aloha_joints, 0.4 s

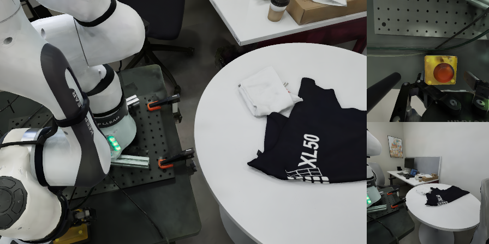R joints -84 1 -31 -168 -14 158 -14, 252 -123 165, -20 -1 -98, -5 100 0, 88. Camera 528 87 920, -55 13 -82, 23 97 0
[-1.464, 0.012, -0.545, -2.932, -0.238, 2.761, -0.248, 1.00]

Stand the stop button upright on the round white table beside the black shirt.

[-1.470, 0.126, -0.517, -2.916, -0.132, 2.842, -0.319, 0.55]
